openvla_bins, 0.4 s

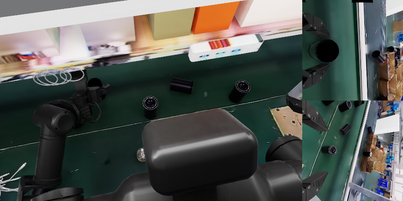R 465 -38 707, -42 -34 84, 85 -49 22, 108. L -243 -60 952, -8 -28 96, 99 -10 5, 78. Camera 881, 0 -47 -88

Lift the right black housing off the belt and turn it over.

128 128 128 128 128 128 255 128 129 128 128 127 128 70
